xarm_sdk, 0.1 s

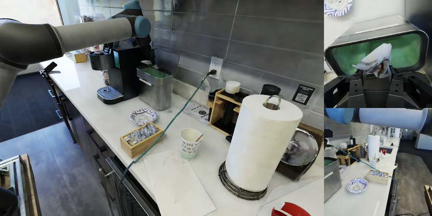R 822 172 271, 33 -7 -94, 22 98 0, 40. Camera 234 -574 552, 57 63 -53, 75 -66 2
arm.set_servo_cartesian([822.0, 172.4, 271.3, -179.9, 19.6, 167.5])
arm.set_gripper_position(398)

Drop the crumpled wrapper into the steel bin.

arm.set_servo_cartesian([831.9, 168.8, 233.4, -180.1, 9.7, 165.5])
arm.set_gripper_position(8)
